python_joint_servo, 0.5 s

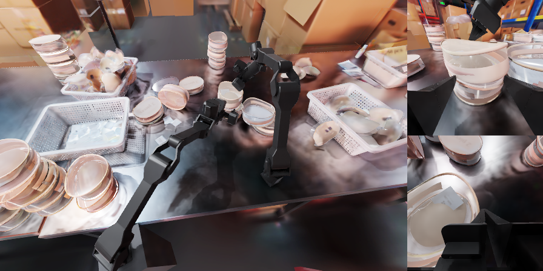R joints -22 124 110 -50 -22 -50, 508 -443 120, 52 20 -83, 52 -84 12, 0. L joints -57 158 128 18 1 0, 398 -314 79, 51 -83 -22, -85 -52 1, 86. Camera -135 72 667, 55 -26 -79, -43 -90 0
right.servo_j([-0.382, 2.166, 1.918, -0.865, -0.390, -0.876])
right.gripper.move(0.000)
left.servo_j([-0.997, 2.756, 2.227, 0.307, 0.022, -0.006])
left.gripper.move(0.086)

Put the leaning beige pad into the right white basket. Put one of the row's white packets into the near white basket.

right.servo_j([-0.424, 2.124, 2.012, -0.919, -0.339, -0.729])
right.gripper.move(0.015)
left.servo_j([-0.988, 2.511, 1.740, 0.552, 0.023, -0.011])
left.gripper.move(0.081)
